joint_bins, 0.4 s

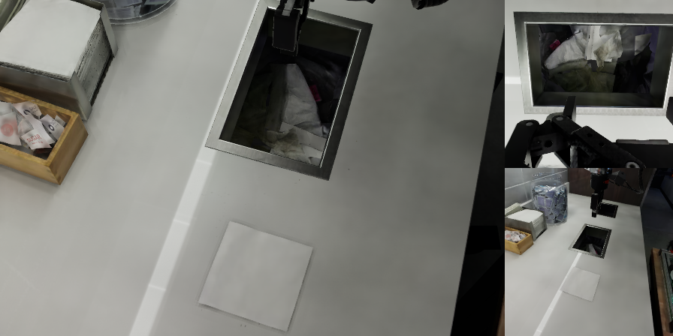R joints -19 -3 13 -130 0 127 -10, 503 -57 157, -3 -1 -100, -5 100 -1, 88. Camera 368 503 907, 15 -41 -90, -94 -33 0

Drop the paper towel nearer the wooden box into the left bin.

done
